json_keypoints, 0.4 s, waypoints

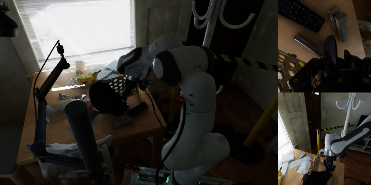R 440 371 148, -26 30 -92, -95 11 31, 41. Camera -404 153 986, 74 11 -66, 14 -99 0
{"arm": {"points": [471.6, 335.4, 258.1, 468.8, 368.1, 138.7, 411.4, 374.8, 157.4]}}

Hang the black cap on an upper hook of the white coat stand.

{"arm": {"points": [462.8, 339.9, 239.9, 463.2, 372.5, 120.5, 405.2, 379.4, 137.7]}}
